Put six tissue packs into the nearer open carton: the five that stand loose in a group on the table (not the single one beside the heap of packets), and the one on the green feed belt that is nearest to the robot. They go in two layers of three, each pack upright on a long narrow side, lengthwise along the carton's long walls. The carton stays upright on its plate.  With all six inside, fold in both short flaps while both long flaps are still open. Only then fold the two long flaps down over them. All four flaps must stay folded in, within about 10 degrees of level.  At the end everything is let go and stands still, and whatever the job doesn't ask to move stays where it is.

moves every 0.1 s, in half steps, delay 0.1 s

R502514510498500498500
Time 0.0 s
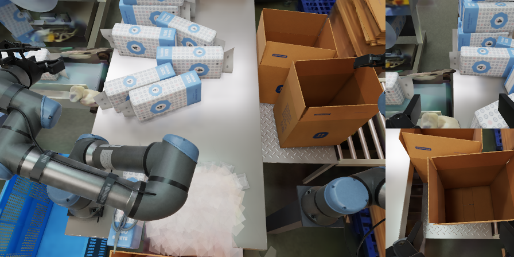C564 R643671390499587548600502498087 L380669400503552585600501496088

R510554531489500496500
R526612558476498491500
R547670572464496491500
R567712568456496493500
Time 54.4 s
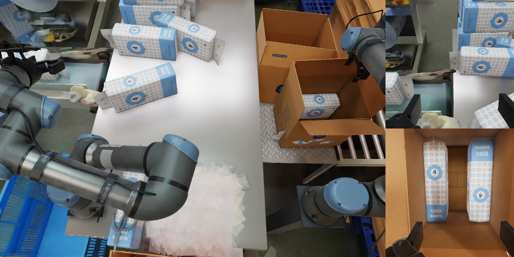C564 R669723425498600496497503600088 L380669400503552585600501496088

R498436480
R499486494
hold
hold
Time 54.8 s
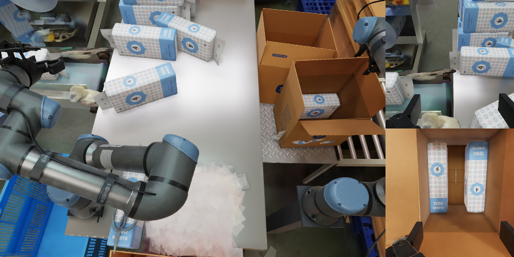C564 R668710422500600500496500600088 L380669400503552585600501496088

hold
R492500510
R468496535
R431490575503496504500
R388486610503494505500
R344486637504492509500
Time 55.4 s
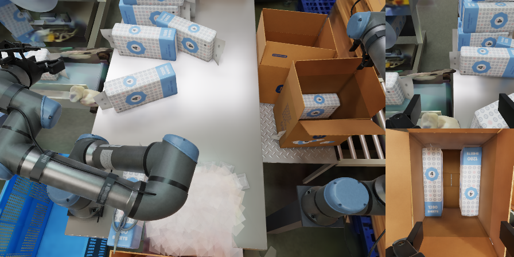C564 R661708430499600501495499600088 L380669400503552585600501496088

R298486653504492511500
R254492656505488513500
R209498648505488513500
R304504588502492510500
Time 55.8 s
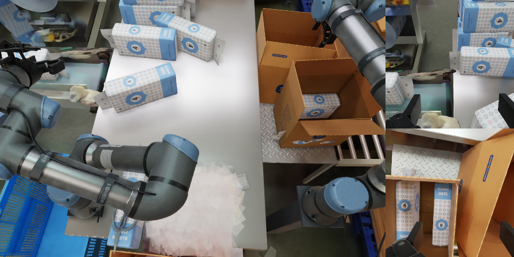C564 R622705457491600504489495599088 L380669400503552585600501496088

R280508573500492510500
R227514561498488513500
R255512551498490511500
R250522524496490511500
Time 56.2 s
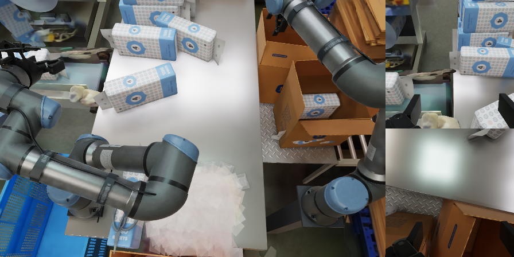C564 R576706472484599504483493598088 L380669400503552585600501496088

R208532499496488513500
R240526495498488513500
R248536465496490511500
R224540437492490512500
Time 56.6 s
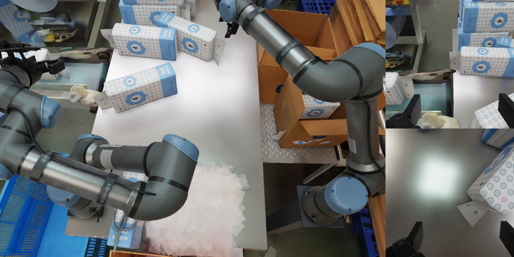C564 R531710473476597501477493597088 L380669400503552585600501496088

R256534441494490509500
R282540421491490508500
R275544396491490508500
R299538406493490507500
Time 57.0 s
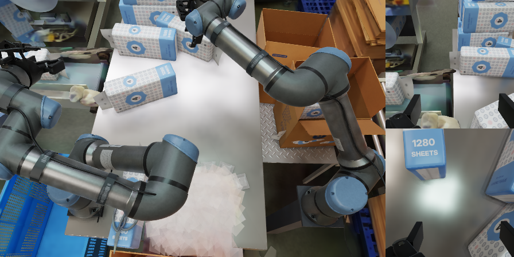C564 R487716460471595496471495596088 L380669400503552585600501496088

R336538402493492505500
R342540393493492505500
R311546362491490508500
R366538392493492505500
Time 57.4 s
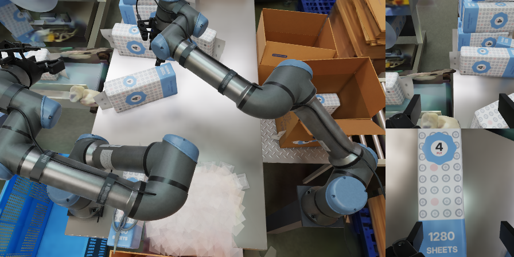C564 R452723440467594489465498594088 L380669400503552585600501496088

R421524432495496503500
R465514470
R492508491
R500506500
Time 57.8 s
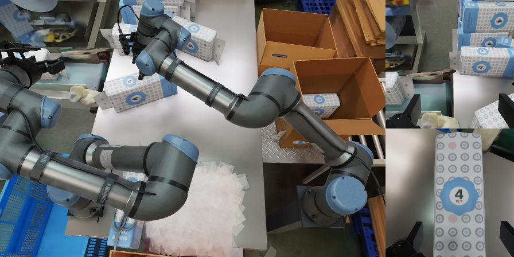C564 R438727429465593486463500593088 L380669400503552585600501496088

R500506500
R500506500
hold
R500506500
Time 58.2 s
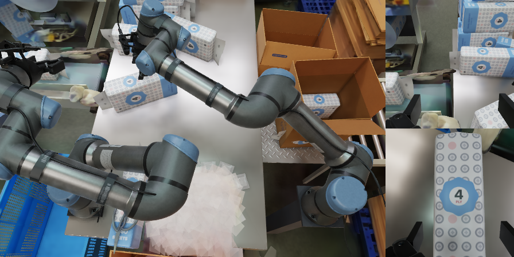C564 R438727428465593486463500593088 L380669400503552585600501496088

R500500500
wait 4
R500512500
R498524500
R498530502
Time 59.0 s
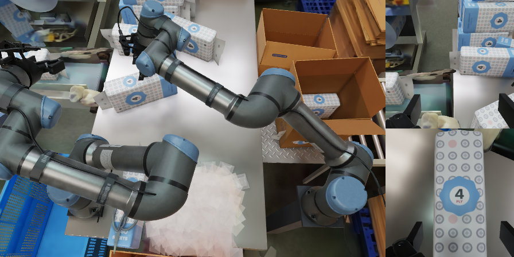C564 R438729428465593486463501593088 L380669400503552585600501496088

R498516502
R500518500
R500522500
R500528500
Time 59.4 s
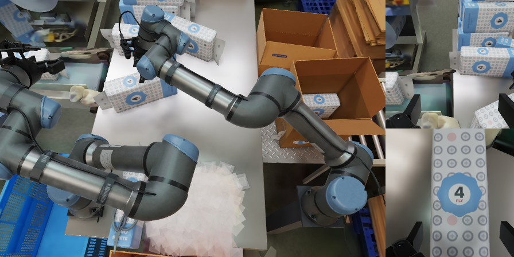C564 R438734429465593486463501593088 L380669400503552585600501496088

R498518500
R500516500
R500518500
R500524500
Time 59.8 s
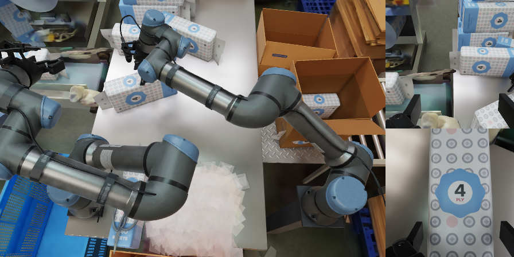C564 R438738429465593486463501593088 L380669400503552585600501496088

R498518500
R500510500
R500510500
R500508500
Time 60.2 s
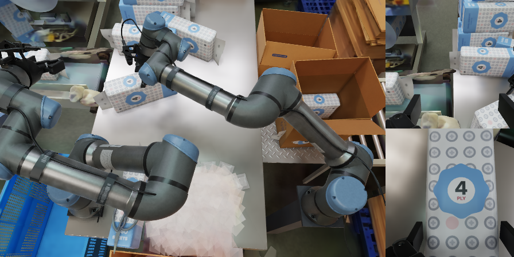C564 R438742429465593486463501593088 L380669400503552585600501496088

hold
hold
R500500500500500500460
R500500500500500500460
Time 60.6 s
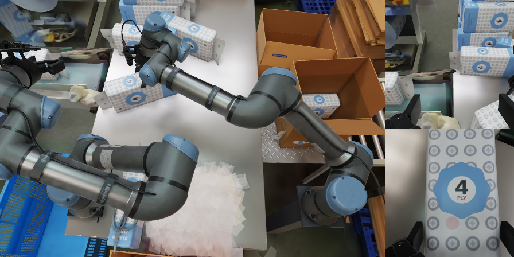C564 R438743429465593486463501593087 L380669400503552585600501496088

R500500500500500500460
R500500500502500500460
R500502500500500500460
R500502500500500500460
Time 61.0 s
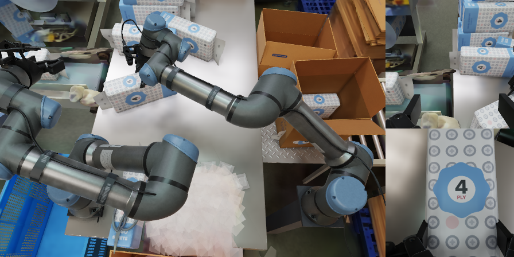C564 R438742429465593486463500593074 L380669400503552585600501496088

R500502500500500500460
hold
hold
hold
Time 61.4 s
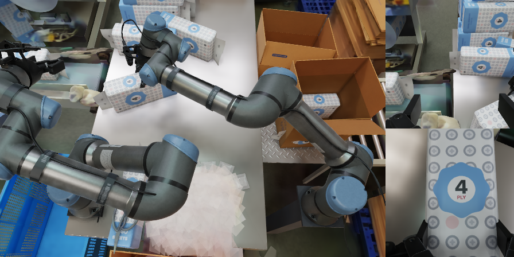C564 R438742429465593486463500593074 L380669400503552585600501496088

hold
R500490500
R500478500
R500472500
R498470498
R498468498
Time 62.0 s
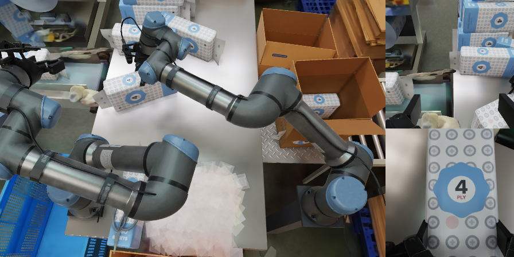C564 R438739429465593486463500593074 L380669400503552585600501496088

R498470498
R498482500
R500496500
hold
